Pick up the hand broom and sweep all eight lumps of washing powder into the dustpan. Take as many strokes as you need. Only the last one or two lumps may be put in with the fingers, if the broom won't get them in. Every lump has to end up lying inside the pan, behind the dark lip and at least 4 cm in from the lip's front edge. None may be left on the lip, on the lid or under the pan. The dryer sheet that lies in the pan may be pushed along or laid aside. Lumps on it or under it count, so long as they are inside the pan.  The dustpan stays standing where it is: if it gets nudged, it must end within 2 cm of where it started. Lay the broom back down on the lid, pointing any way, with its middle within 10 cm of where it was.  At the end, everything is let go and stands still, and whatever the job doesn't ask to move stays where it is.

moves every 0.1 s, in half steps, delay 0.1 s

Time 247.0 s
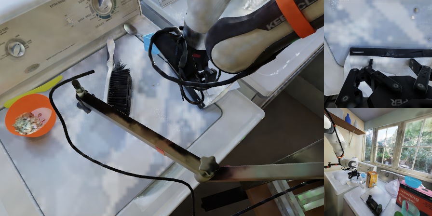C563 R522634341500600500449500586084e599492295

R503510464500486500500
R501510467499486498500
R501506467499486498500
R500508469499484498500
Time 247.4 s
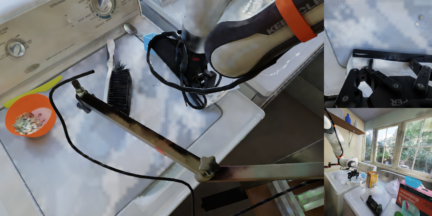C563 R521634338500600500444500583084e599492295

R499510473502484499500
R498510478502484499500
R497510480502484499500
R498510486502488499500
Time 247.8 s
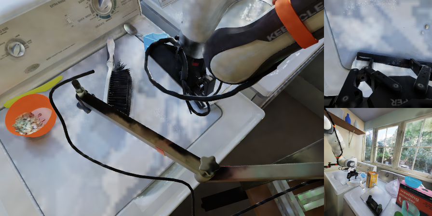C563 R520635335500600499438501578084e598492294

R500512492502492499500
R503514495
R503514495
R500500500500500500500
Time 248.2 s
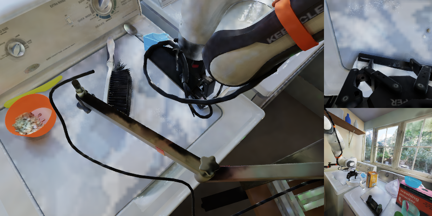C563 R519635334500600499436501577084e598492294

hold
hold
hold
hold
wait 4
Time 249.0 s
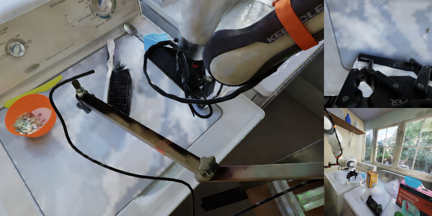C563 R519635334499600499436501577084e598492295

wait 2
R501490502
R501480502
R501470502
R502462501
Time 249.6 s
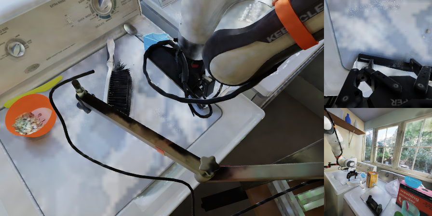C563 R519634334499600499436501577084e599492295

R513442501
R523422502
R539390508
R555364512
